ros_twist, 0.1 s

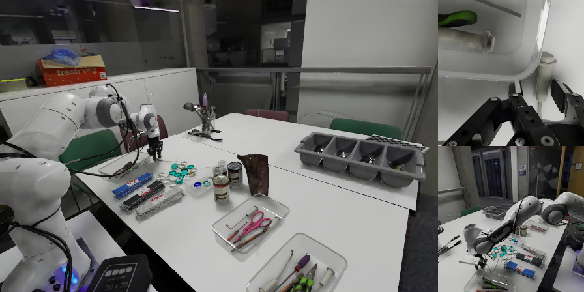R 616 453 26, -2 -1 -100, 93 37 -2, 40. Camera 27 -674 627, 65 64 -41, 68 -73 -7

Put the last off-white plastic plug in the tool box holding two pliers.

twist: {linear: {x: 0.000, y: -0.001, z: 0.004}, angular: {x: 0.00, y: 0.00, z: 0.00}}
gripper: {position: 0.040}
